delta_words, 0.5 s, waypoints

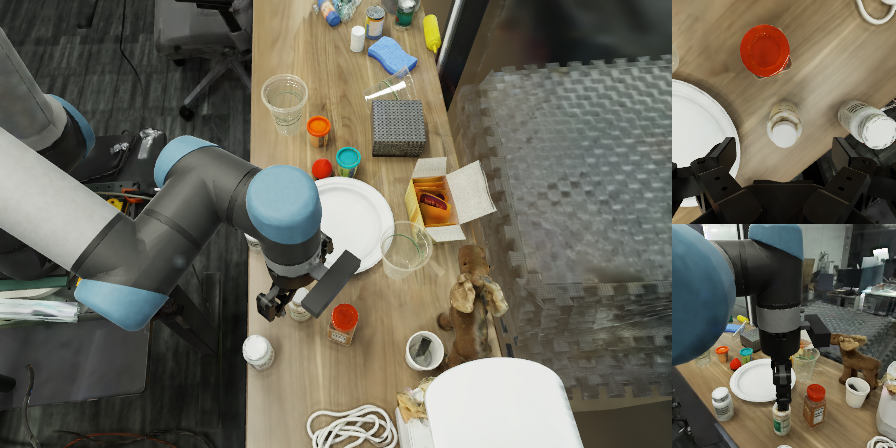R -42 697 231, 0 100 0, -62 0 -78, 85. Camera 827, 2 89 45, 100 -3 0

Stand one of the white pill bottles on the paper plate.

R left 1 down 63 away 1 tipaway 0
